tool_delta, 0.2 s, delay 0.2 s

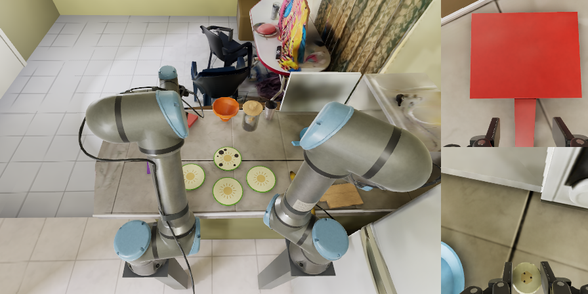R 558 911 590, 51 84 18, 32 1 -95, 32. L -210 936 799, 0 100 1, 92 0 -39, 56. Camera 997, 1 82 57, 100 -1 0

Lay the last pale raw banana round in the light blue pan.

R497482504507501491499 L500500500500500500501
